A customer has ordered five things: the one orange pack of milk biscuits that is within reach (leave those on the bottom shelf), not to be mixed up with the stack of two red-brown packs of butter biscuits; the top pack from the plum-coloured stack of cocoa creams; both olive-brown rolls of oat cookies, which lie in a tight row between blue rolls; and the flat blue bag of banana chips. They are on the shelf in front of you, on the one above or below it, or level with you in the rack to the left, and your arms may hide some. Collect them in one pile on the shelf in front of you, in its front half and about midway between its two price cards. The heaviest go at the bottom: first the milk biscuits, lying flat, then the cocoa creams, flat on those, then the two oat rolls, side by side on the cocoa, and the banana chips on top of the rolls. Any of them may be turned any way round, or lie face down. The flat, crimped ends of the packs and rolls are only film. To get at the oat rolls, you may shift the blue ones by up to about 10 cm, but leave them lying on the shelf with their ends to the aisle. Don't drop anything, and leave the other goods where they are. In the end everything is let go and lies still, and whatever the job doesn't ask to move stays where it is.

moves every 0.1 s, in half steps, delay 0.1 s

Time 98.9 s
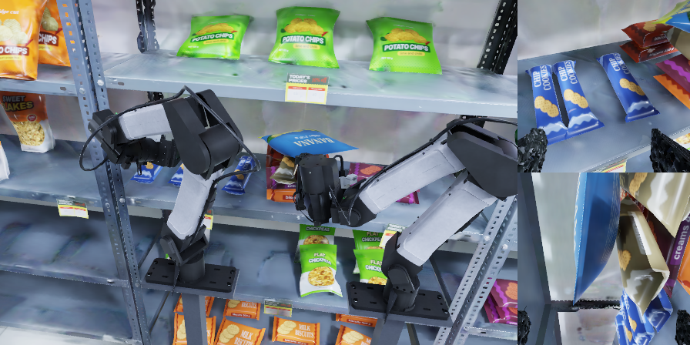C529 R534609450494512599509599489091 L450603467547535581587499450067

R512466478504506518500
R510464481504506520500
R510462481504506520500
R506462485504506520500
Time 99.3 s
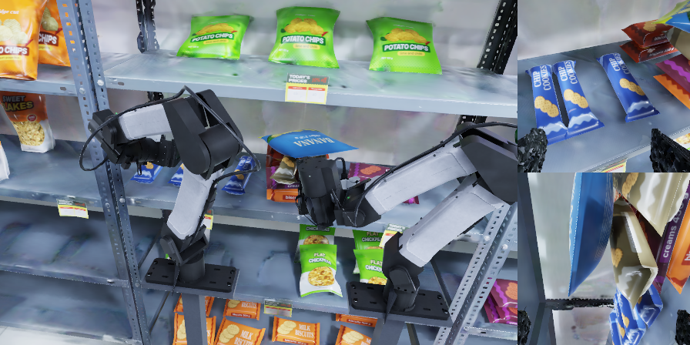C529 R535609447494514599511598487091 L450603467547535581587499450067

R503460492507506521500
R502458498507506521500
R500456500509506523500
R498454500509506525500
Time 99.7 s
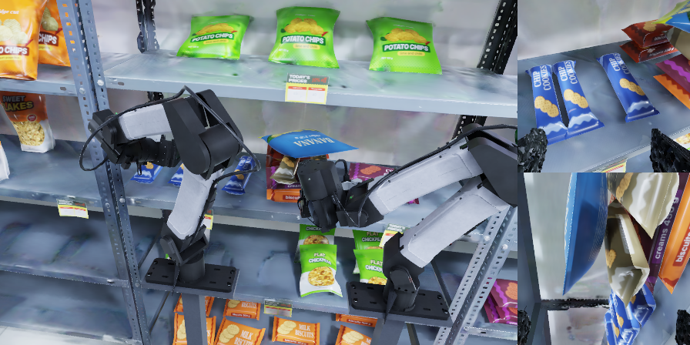C529 R536610445495516599513598485091 L450603467547535581587499450067

R496452500509506525500
R496456500509504523500
R498468500506502517500
R500484500505502511500
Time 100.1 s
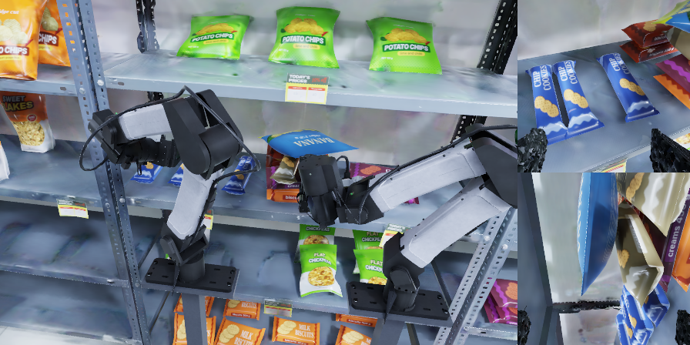C529 R536606445496513599506599487091 L450603467547535581587499450067

R498492500503500506500
R496498500
R498502500
R498504500
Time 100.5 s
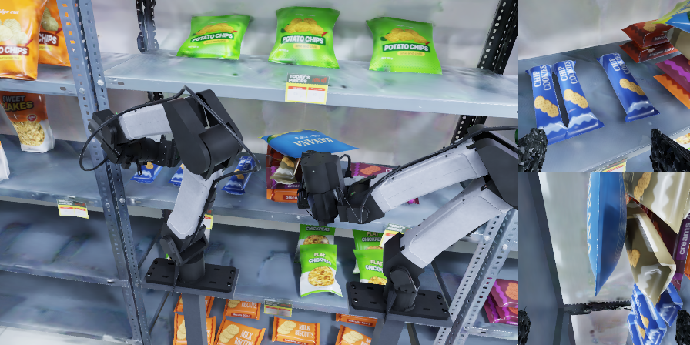C529 R536604445496511599501599489091 L450603467547535581587499450067

R498506500
R498506500
R498506500
R498506500
R498506500
R498506500
R498506500
R500504500
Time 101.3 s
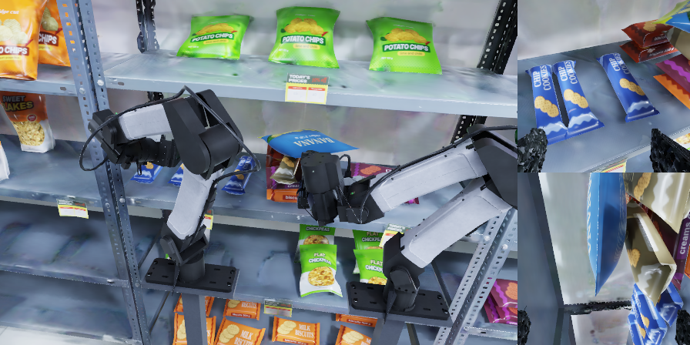C529 R536604445496511599501599489091 L450603467547535581587499450067

hold
hold
hold
hold
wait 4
